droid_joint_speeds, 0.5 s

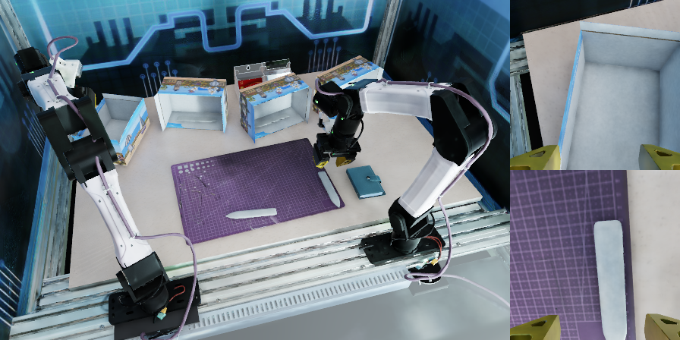R joints 23 82 55 -55 -3 27, 239 -194 84, 11 11 -99, -6 -99 -11, 44. L joints 22 116 105 -38 27 27, 522 432 201, 70 -20 -68, -27 -96 0, 42. Camera -438 176 856, 67 -16 -73, -24 -97 -1

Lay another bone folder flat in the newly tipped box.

[0.10, 0.07, 0.05, -0.08, 0.03, 0.01, 0.53, 0.00, 0.00, 0.00, 0.00, 0.00, 0.00, 0.54]
